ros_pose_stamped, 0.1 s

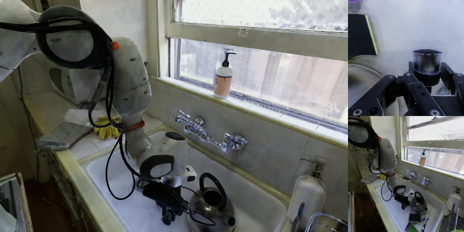R 479 -164 -107, -12 -6 -99, -38 93 -1, 41. Camera 174 -527 575, 59 67 -46, 76 -65 2
pose: {position: {x: 0.4794, y: -0.1644, z: -0.1071}, orientation: {x: 0.191, y: -0.979, z: 0.019, w: 0.063}}
gripper: {position: 0.0414}

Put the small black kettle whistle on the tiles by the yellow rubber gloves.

pose: {position: {x: 0.4601, y: -0.1003, z: -0.0249}, orientation: {x: 0.166, y: -0.984, z: 0.012, w: 0.068}}
gripper: {position: 0.0016}
